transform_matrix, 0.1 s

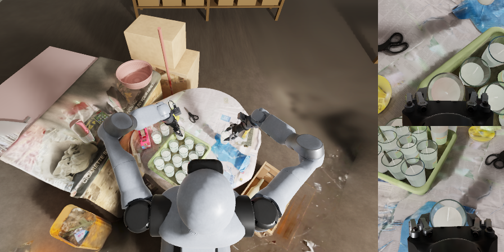R 565 -201 123, 9 55 -83, 99 -17 0, 70. L 600 99 121, 12 -33 -94, -95 -31 -1, 68. Camera -136 38 1261, 57 0 -82, 0 -100 -1
right matrix: 0.144 0.985 0.094 0.565 0.814 -0.172 0.555 -0.201 0.563 -0.004 -0.827 0.123; gripper: 0.070
left matrix: 0.286 -0.951 0.116 0.600 -0.891 -0.309 -0.333 0.099 0.353 -0.008 -0.936 0.121; gripper: 0.068

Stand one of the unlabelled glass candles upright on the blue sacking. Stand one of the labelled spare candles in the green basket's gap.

right matrix: 0.147 0.985 0.092 0.565 0.815 -0.173 0.553 -0.202 0.561 -0.006 -0.828 0.091; gripper: 0.056
left matrix: 0.286 -0.952 0.111 0.599 -0.893 -0.307 -0.328 0.100 0.347 -0.005 -0.938 0.088; gripper: 0.056
